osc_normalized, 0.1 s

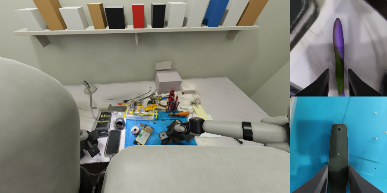R 315 -93 25, -10 26 -96, 93 36 0, 25. L 277 371 21, -8 -7 -99, -69 72 0, 23. Base. Camera 63 59 683, 69 0 -72, 0 -100 0

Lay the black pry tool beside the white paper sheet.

[0.016, -0.019, 0.114, 0.012, -0.013, -0.005, 0.68, 0.023, 0.000, 0.108, 0.016, -0.015, -0.029, 0.35, 0.000, 0.000, 0.000]
